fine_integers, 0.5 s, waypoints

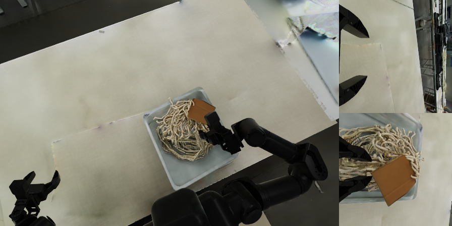R 333 -300 150, 53 8 -84, 14 -99 0, 35. L 478 432 194, 75 -33 -57, -41 -91 0, 94. Camera 129 -3 1241, 31 -16 -94, -45 -89 0
33281,-30010,15035,-29707,-2117,-8615,3475,47797,43211,19448,25744,-5481,13411,9440

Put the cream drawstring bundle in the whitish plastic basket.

30254,-28378,9595,-30106,-2427,-7104,0,47797,43211,19448,25744,-5481,13410,9440
